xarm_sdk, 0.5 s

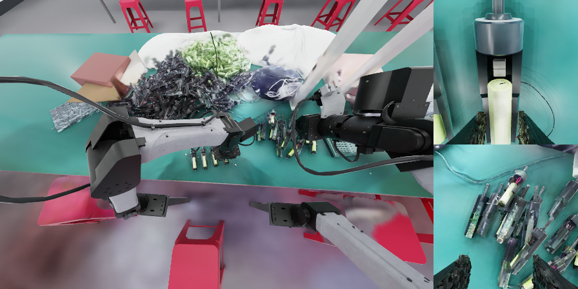R 284 -268 216, 61 14 -78, 22 -97 1, 46. L 218 -27 32, 0 -2 -100, 23 -97 2, 25. Camera 48 -14 563, 39 5 -92, 6 -100 -3
right.set_servo_cartesian([284.3, -267.7, 216.2, 179.6, -38.5, 13.2])
right.set_gripper_position(417)
left.set_servo_cartesian([217.5, -26.5, 31.6, 179.1, 0.2, 13.3])
left.set_gripper_position(230)

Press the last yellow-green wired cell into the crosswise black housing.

right.set_servo_cartesian([284.3, -267.4, 216.1, 179.6, -38.5, 13.3])
right.set_gripper_position(414)
left.set_servo_cartesian([222.6, -26.5, 48.5, 176.8, -0.8, 12.7])
left.set_gripper_position(235)
